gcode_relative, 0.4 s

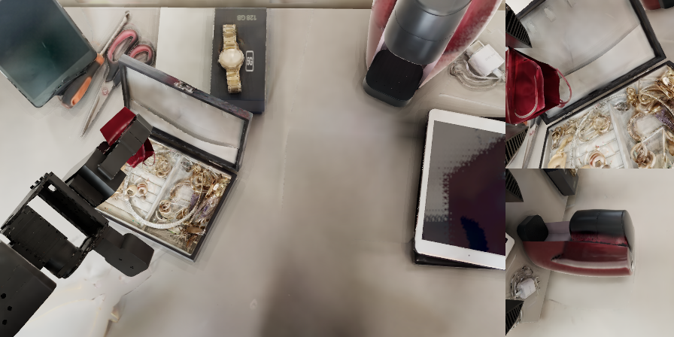R 368 -331 218, 93 27 -27, 28 -96 1, 94. L 477 220 114, 78 -32 -54, -19 70 -68, 83. Camera 173 55 954, 27 -2 -96, -6 -100 0

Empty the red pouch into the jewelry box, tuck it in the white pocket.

T2 G91 G1 X0.0 Y0.7 Z-1.5 A-33.2 B21.7 C20.2 S75.6
